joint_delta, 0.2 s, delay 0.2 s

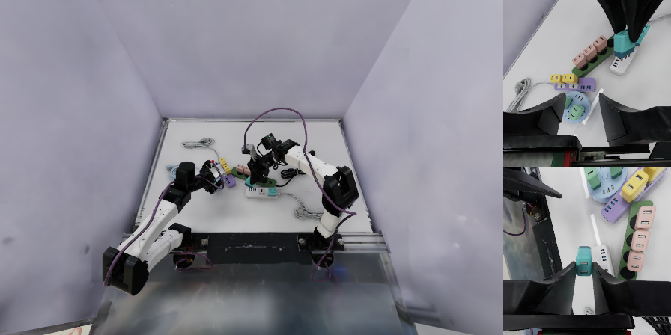R joints 36 101 82 -46 -42 -19, 248 2 153, -14 72 -68, 87 -24 -43, 26. L joints -19 49 33 -13 27 31, 252 152 168, 58 -68 -44, -81 -52 -27, 64. Camera -167 11 944, 52 -1 -86, -1 -100 0

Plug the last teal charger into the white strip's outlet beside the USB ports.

R548450506394666342474 L501505489495507502499
